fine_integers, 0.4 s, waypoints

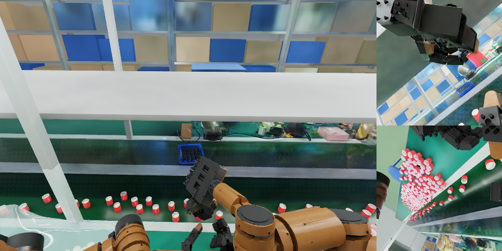R 566 -95 211, 10 -61 -79, -99 0 -13, 11, tips -99 -79 144, -98 -114 141, -51 -97 129, -37 -90 44, -19 -109 35. L 504 -74 133, 99 10 7, 9 -99 6, 48, tips -95 75 148, -102 123 151, -77 140 150, -37 91 43, -18 109 35. Base. Camera 90 3 751, 89 0 -45, 0 -100 1
56550,-9493,21130,18463,-19288,7595,1059,-9924,-7905,14404,-9828,-11426,14087,-5056,-9727,12935,-3677,-9013,4351,-1861,-10896,3548,50430,-7399,13299,-21155,-1658,-22807,4753,-9522,7472,14847,-10201,12343,15140,-7690,14009,14990,-3692,9065,4287,-1822,10912,3513,0,0,0

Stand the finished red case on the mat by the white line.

52683,-7632,20960,18776,-19085,7645,804,-10002,-7971,14336,-9878,-11492,14104,-5066,-9745,12945,-3692,-9024,4331,-1908,-10925,3461,50523,-7403,13423,-21073,-1589,-22910,4612,-9497,7481,14837,-10201,12341,15135,-7707,14030,14987,-3699,9072,4282,-1848,10928,3461,0,0,0
